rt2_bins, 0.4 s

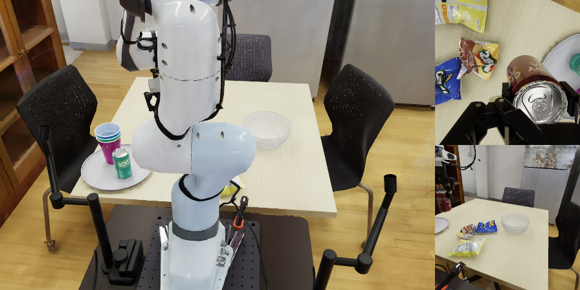R 420 150 248, 0 0 -100, -37 93 0, 58. Camera -620 -103 919, 80 7 -60, 9 -100 0

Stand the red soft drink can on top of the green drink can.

0 110 210 138 127 128 163 200
